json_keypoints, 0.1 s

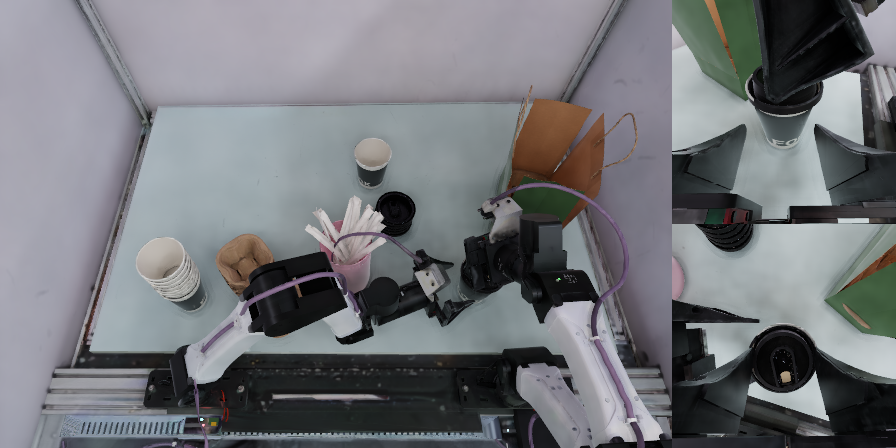R 222 -264 129, 66 24 -71, 34 -94 1, 71. L 201 -221 75, 36 -93 6, -93 -37 0, 83. Camera -171 7 957, 50 3 -86, 1 -100 -3
{"right": {"points": [142.3, -292.4, 214.7, 206.1, -221.3, 129.1, 237.2, -306.4, 129.6]}, "left": {"points": [156.7, -109.6, 68.5, 152.5, -240.0, 75.4, 248.6, -202.3, 75.5]}}

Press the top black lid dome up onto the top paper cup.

{"right": {"points": [141.4, -294.7, 212.6, 201.9, -223.3, 125.6, 234.7, -304.8, 125.9]}, "left": {"points": [156.7, -109.5, 69.2, 151.6, -240.0, 75.9, 248.6, -202.3, 76.3]}}
